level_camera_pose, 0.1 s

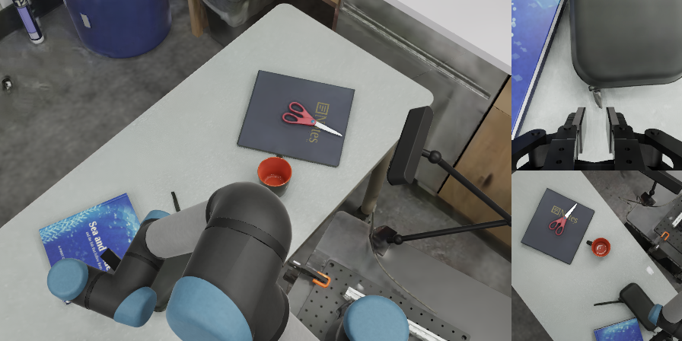R -306 1255 389, 14 98 16, 74 0 -67, 18. Camera 1304, 0 86 51, 100 0 0
R423814347514598516574500433018

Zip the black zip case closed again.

R424815348514598516574500433018
